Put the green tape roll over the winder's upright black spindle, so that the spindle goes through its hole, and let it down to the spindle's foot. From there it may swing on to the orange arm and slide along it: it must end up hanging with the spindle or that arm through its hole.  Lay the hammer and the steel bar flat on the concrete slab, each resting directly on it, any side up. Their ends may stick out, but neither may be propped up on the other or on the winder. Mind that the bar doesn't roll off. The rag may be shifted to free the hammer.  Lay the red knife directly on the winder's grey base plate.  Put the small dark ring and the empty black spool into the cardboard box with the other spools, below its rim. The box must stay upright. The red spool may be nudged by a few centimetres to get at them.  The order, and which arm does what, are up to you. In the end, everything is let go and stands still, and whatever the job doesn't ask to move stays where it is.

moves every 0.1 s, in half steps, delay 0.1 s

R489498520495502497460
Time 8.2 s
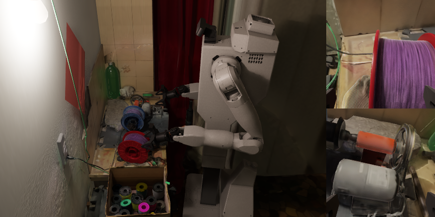C534 R482797711409540513502473596089e639780700 L464798593410540517517496598089e622781573

R481500537489506496460 L500504500
R462494568483510492468 L500504500
R452498584476510487488 L500504500
R445496593476510487500
R447492591478510489500
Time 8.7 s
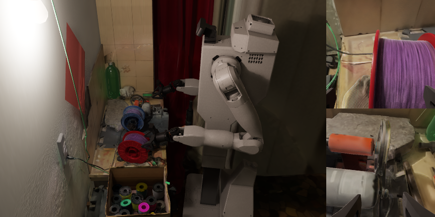C534 R474796726413548511505485599042e628784703 L464798593410540517517496598089e622781573

R453500592480508487500
R458504599481506483500
R469506591489502483500
R479504578496498484500
R490512558498496486500e479480578
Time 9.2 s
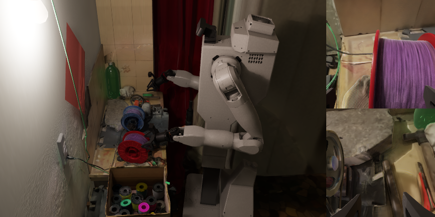C534 R464796750422562506507499600042e610786717 L464798593410540517517496598089e622781573

R495514549498496488500e488476572
R501514546500498488500
R500512538498498488500
R498508529497498492500
R500510526499500494500
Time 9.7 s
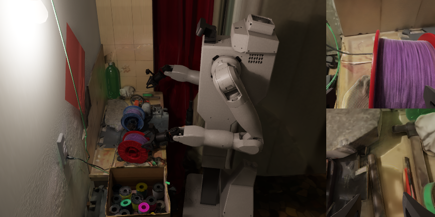C534 R463798760427568504504499600042e606782730 L464798593410540517517496598089e622781573

R500510514e502486530
R501508504e503490522
R504506501
R504508499
R504508497
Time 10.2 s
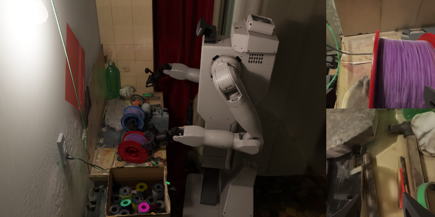C534 R463798763428570504504499600042e606779736 L464798593410540517517496598089e622781573

R504508497
R504508497
R502506498
R502504500
hold
hold
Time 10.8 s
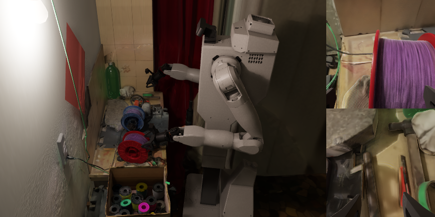C534 R463798763429570504504499600042e606779736 L464798593410540517517496598089e622781573

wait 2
R498500498e499498504
R495500495498498500500e497496508
R491500491498496500500e494494515
R484498486498494500500e491490520
R480496485498492500500e488486528
R474492488498492500500e483482537
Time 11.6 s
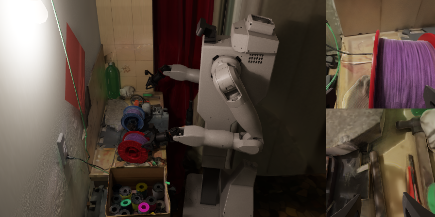C534 R462800759429570499501502600042e606778737 L464798593410540517517496598089e622781573

R474492488498492500500e482478541
R474494486498492500500e482476545
R474496486496492501500e483472547
R476498487496490499500e481468551
R478500491498492498500e480464554
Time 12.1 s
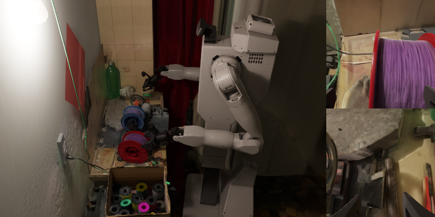C534 R456802752430570490493507599042e602773747 L464798593410540517517496598089e622781573

R479502497497494496500e480460556
R484506500497494494500e480458556
R487506508497496494500e480454556
R492506515497498494500e482450557
R497510523499498494500e484446557
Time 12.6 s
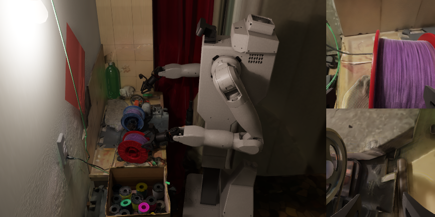C534 R453805749434573482488514598042e598764759 L464798593410540517517496598089e622781573

R501512532501500492500e484444555
R504512540501504490500e486442553
R507510547501506492500e487442550
R510508553501508492500e489440548
R515510560501508490500e491438546
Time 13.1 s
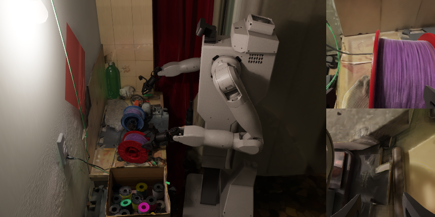C534 R455811754440577480491518598042e595751771 L464798593410540517517496598089e622781573

R518508566503510490500e492438544
R517504572503512492500e494440539
R519500574503512492500e497442537
R521500574505512491500e499444533
R523498573505512493500e500446528
